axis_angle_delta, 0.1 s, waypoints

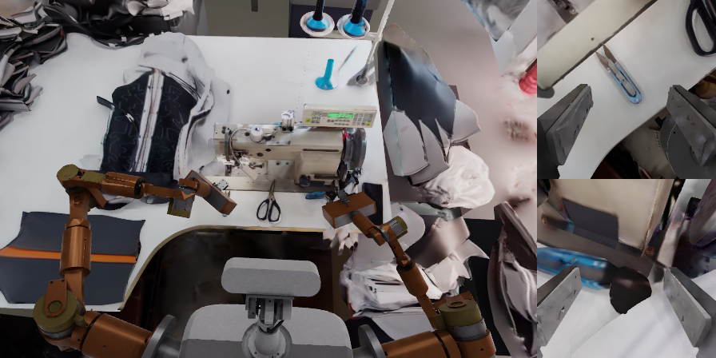R 499 -226 38, 72 33 -62, 41 -91 0, 52. L 435 166 121, 26 -19 -95, -61 -79 0, 46. Camera -5 9 1235, 42 0 -91, 5 -100 2

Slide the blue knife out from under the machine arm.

right position: 0.0 0.0 0.0; rotation: 0.20 -0.98 -0.01 0.4; gripper: 4.5
left position: -0.3 0.2 -0.5; rotation: 0.47 0.79 0.39 0.7; gripper: 4.6
